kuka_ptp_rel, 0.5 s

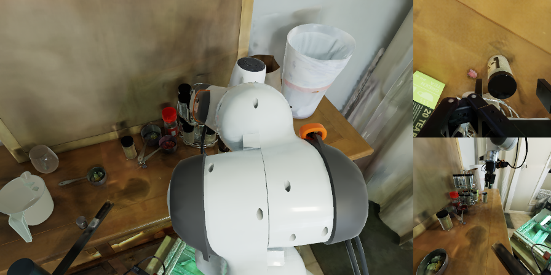R joints 1 -16 27 -148 14 137 -58, 389 214 135, 4 9 -100, -97 24 -1, 66. Camera -186 25 898, 56 28 -78, 46 -89 2

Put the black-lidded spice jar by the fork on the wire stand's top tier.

PTP_REL {A1 0.08, A2 1.59, A3 0.46, A4 -0.22, A5 -0.56, A6 1.76, A7 0.78}
GRIP(65.7)
